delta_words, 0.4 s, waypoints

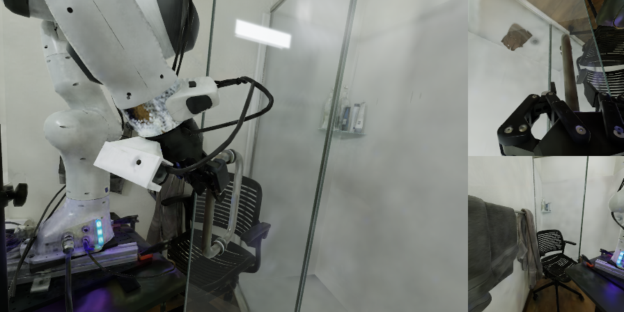R -31 138 422, 40 77 50, -78 1 62, 49. Camera 545, 2 15 99, 99 -11 0

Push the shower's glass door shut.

R right 1 down 1 away 3 tipleft 1 close 9
